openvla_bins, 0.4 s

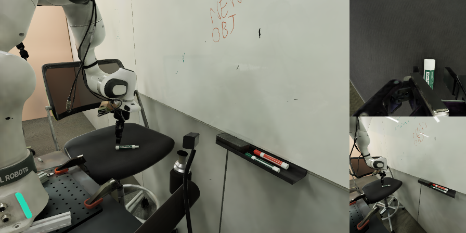R -279 114 1024, -20 93 30, -19 -33 92, 41. Camera 395, 0 -94 -35

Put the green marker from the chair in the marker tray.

128 139 131 127 127 127 114
